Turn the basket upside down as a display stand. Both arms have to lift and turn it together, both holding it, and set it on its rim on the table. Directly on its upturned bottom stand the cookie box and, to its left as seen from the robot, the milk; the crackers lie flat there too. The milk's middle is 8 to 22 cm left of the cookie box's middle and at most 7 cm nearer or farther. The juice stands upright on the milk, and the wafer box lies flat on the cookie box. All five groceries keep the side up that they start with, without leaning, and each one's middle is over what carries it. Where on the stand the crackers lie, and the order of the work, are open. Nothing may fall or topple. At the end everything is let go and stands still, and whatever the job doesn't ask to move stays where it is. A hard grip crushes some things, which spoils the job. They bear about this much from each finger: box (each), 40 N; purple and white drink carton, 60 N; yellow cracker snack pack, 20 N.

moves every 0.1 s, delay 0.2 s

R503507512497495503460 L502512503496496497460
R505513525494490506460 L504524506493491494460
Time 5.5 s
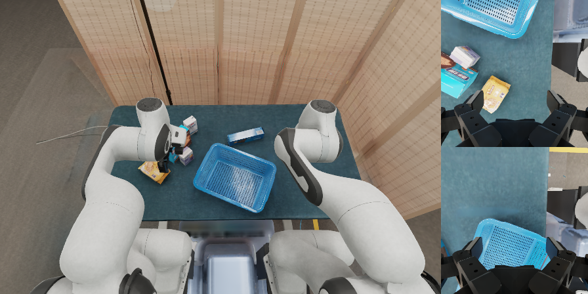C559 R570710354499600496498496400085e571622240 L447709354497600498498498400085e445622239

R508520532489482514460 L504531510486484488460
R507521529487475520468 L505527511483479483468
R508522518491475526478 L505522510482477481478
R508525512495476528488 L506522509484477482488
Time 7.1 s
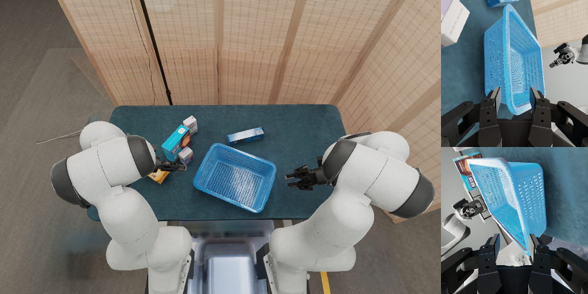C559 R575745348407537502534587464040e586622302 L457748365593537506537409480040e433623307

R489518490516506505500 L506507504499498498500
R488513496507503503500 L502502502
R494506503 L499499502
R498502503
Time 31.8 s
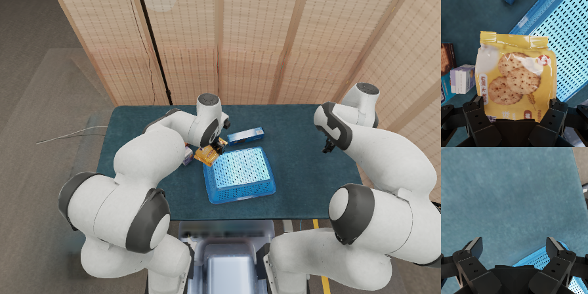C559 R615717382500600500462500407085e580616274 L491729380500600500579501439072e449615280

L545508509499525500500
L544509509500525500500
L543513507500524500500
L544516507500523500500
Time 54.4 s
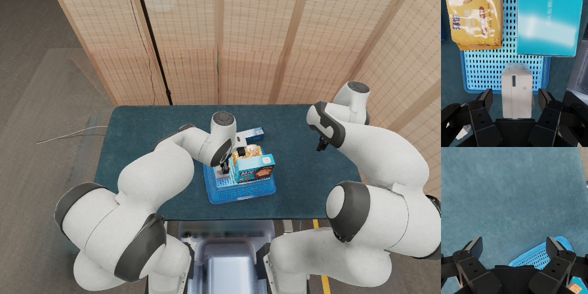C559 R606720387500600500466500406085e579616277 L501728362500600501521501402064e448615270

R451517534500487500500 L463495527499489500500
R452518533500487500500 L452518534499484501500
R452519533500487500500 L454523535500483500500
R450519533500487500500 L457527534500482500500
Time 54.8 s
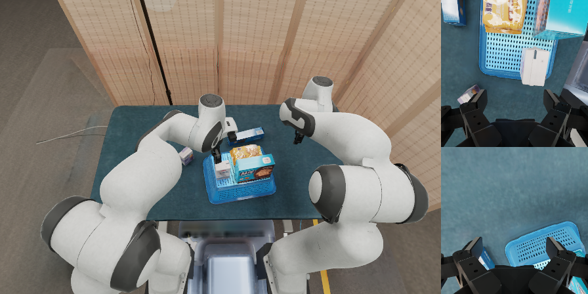C559 R584727400500600500484500401085e573617291 L489719370500600500534500406076e445615267

R451520533500487500500 L456530533500482500500
R452522534500487500500 L458533532500483501500
R453524533500487501500 L460535532500482501500
R453527532500488501500 L465537528500484500500
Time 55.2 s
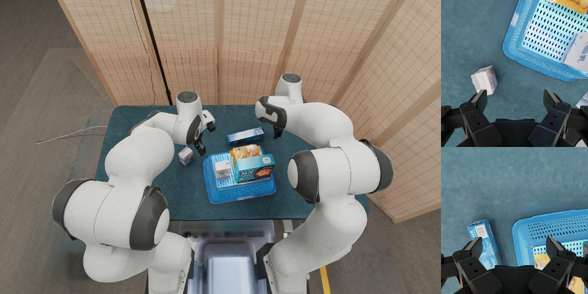C559 R562736414501600500505500400085e565622306 L469731384501600500558499419076e447615280

R454529531500488500500 L468537526500487500500
R461532527500490500500 L482527515500493500500
R467534523500493500500 L493518508
R484527514500496500500 L500505502
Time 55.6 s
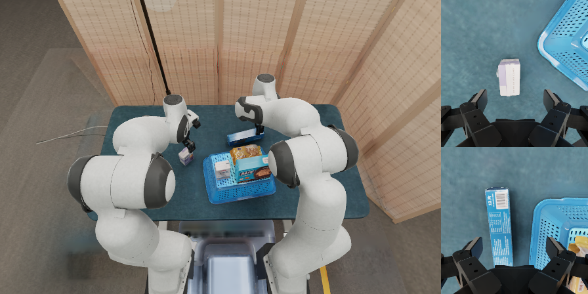C559 R541748426500600500524500403085e556631320 L454747394500600499574499433076e447618296

R492520507
R499507502
hold
hold
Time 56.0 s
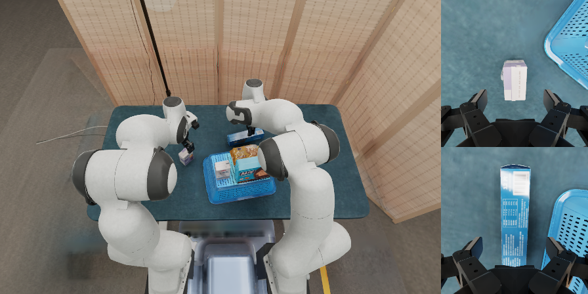C559 R535759430501600500529500404085e552639328 L453750396500600499575500433076e447619300

hold
hold
hold
hold
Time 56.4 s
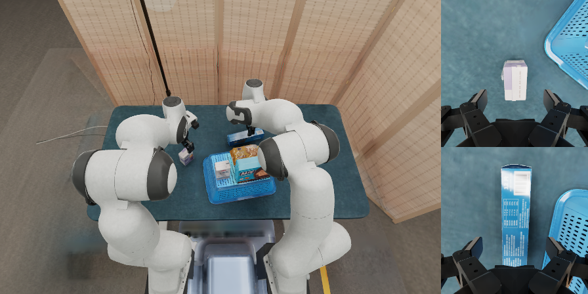C559 R535759431500600500529500404085e552639328 L453750396500600500575499433076e447619300

R500510499
R500520499
R499531500
R499534501
R499529501
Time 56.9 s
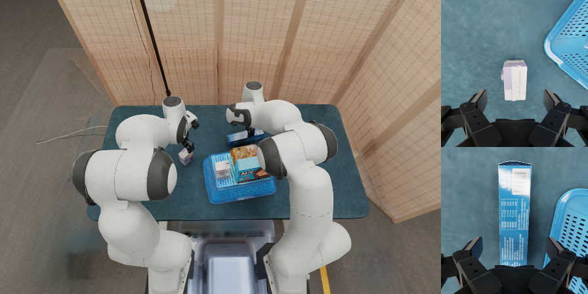C559 R535765430500600499529499404085e552641330 L453750396500600499575499433076e447619300

R500523502
R500516502
R500512502
R500506501500500500460
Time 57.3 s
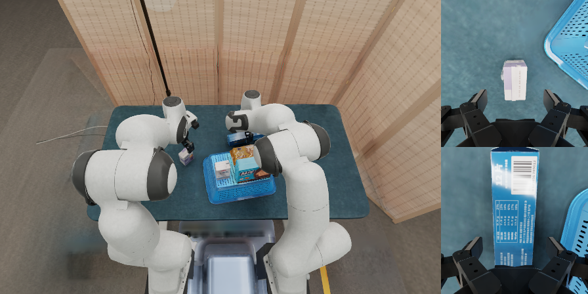C559 R534776430500600500529499404085e550646334 L453750396500600499575499433076e447619300

R500503501500500500460
R500500501500500500460
R500501501500500500468
R500501501500500500478
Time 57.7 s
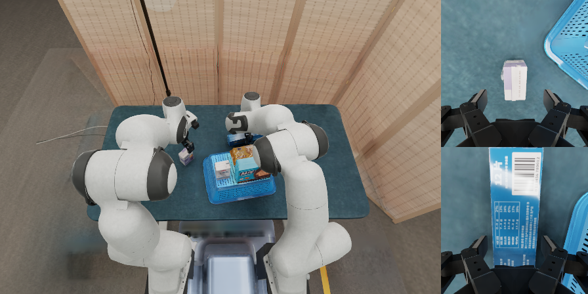C559 R534778430500600500529500404067e550648335 L453750396500600499575499433076e447619300

R500501500500500500488
hold
hold
hold
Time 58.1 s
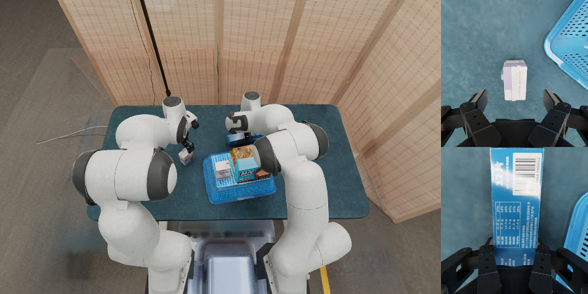C559 R534778430500600499529499404040e550647335 L453750396500600499575499433076e447619300

hold
R500485499
R500469498
R500447489
R501439481500501500500
R502442471500502499500
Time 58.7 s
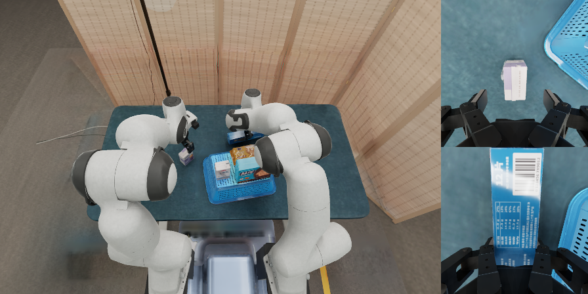C559 R534770430500600500529500404040e551643332 L453750396500600499575499433076e447619300

R503447466
R503451462500502499500
R502451460
R503454457500502499500
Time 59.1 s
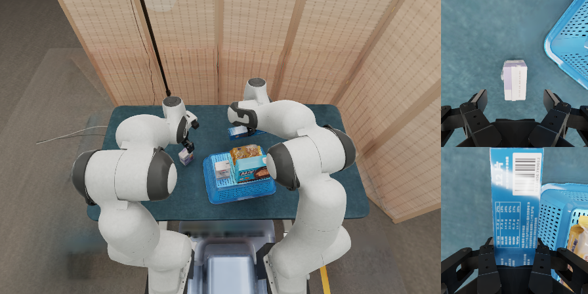C559 R534746419500600500527500404040e556629315 L453750396500600499575499433076e447619300

R502455455
R502458453500502499500
R503459452
R503463449500502499500
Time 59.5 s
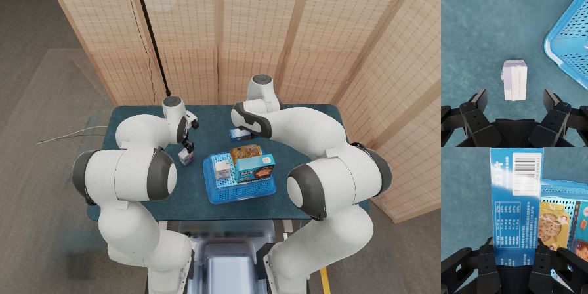C559 R535727401500600500525500403040e564618294 L453750396500600499575499433076e447619300

R502465448
R502470445500502500500
R503474443
R503491454501502499500
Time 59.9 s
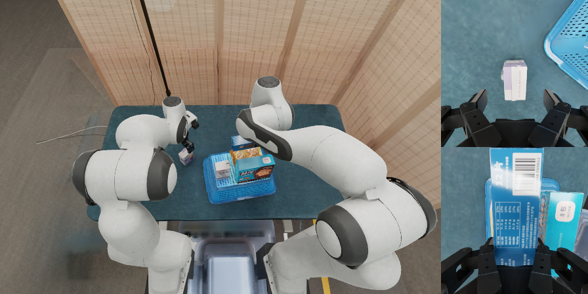C559 R536711380500600499522499403040e573615272 L453750396500600499575499433076e447619300

R501506467
R501517486
R501516495
R501507500
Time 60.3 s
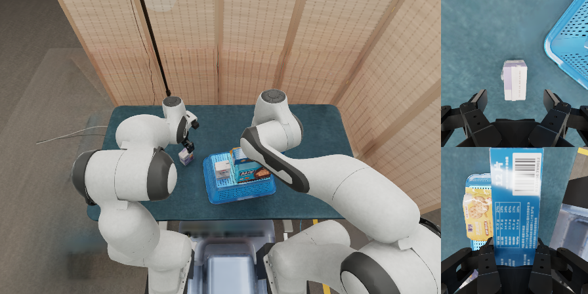C559 R536709363500600500520500402040e580618255 L453750396500600499575499433076e447619300

R501502500
R501498501
R501498500
hold
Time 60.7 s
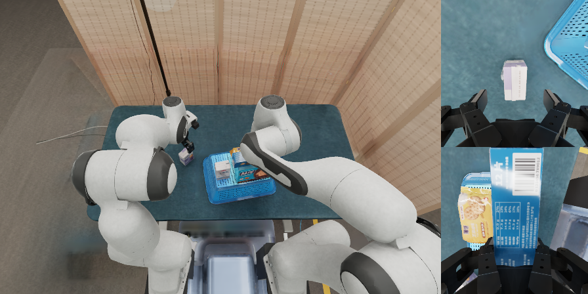C559 R536712362500600500520500402040e580618255 L453750396500600499575499433076e447619300

hold
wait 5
R500505500
R500510500
R500513501
